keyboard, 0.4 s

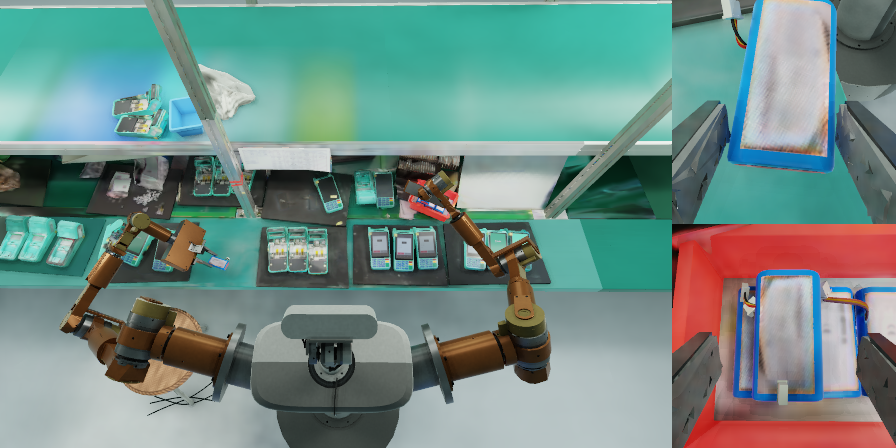R 338 1224 770, 27 82 51, 88 0 -47, 46. L -467 1233 507, 64 75 -17, -25 -1 -97, 36. Camera 1327, -1 89 46, 100 1 0

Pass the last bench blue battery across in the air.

R> x1 L> r4 x9
